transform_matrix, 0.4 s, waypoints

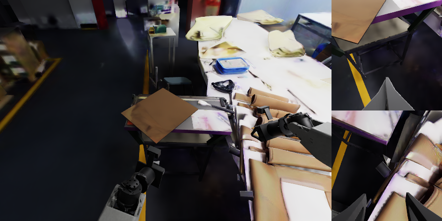R 631 -360 144, 49 18 -85, 34 -94 0, 49. L 487 95 122, 75 -34 -56, -42 -91 -1, 0. Base. Camera 157 61 742, 72 0 -69, 0 -100 0
right matrix: 0.800 0.342 0.493 0.631 0.293 -0.940 0.175 -0.360 0.523 0.005 -0.852 0.144; gripper: 0.049
left matrix: 0.506 -0.418 0.754 0.487 -0.238 -0.909 -0.343 0.095 0.829 -0.006 -0.560 0.122; gripper: 0.000
base: 0.000 0.000 0.000

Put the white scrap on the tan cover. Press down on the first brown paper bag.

right matrix: 0.799 0.335 0.500 0.631 0.292 -0.942 0.165 -0.360 0.526 0.014 -0.850 0.144
left matrix: 0.505 -0.414 0.758 0.487 -0.235 -0.910 -0.341 0.095 0.831 -0.006 -0.556 0.122
base: 0.018 0.003 0.000
